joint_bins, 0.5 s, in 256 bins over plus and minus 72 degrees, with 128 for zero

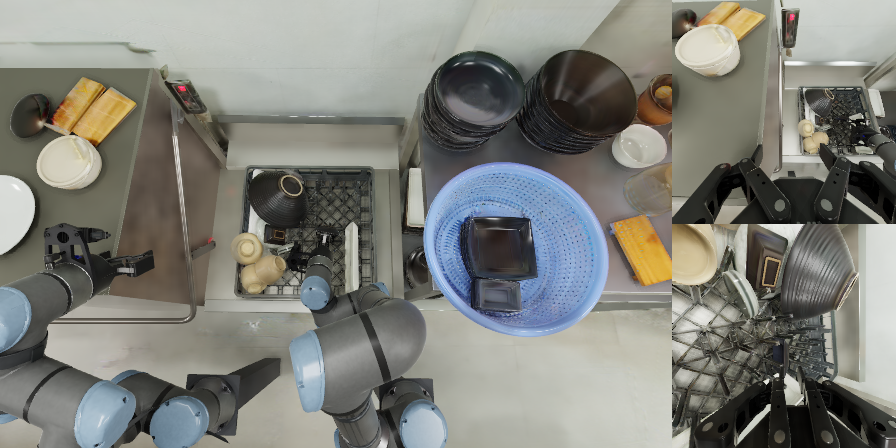R joints 110 -56 133 -206 -106 -66, 508 -36 150, 67 -4 -75, 73 -15 66, 24. L joints 72 -127 113 -102 -81 -17, 367 358 559, 47 2 -88, 2 -100 -1, 88. Camera 229 -89 1268, 29 1 -96, 2 -100 -1

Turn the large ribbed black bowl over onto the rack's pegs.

128 128 128 128 129 128 69 128 128 128 128 128 128 255
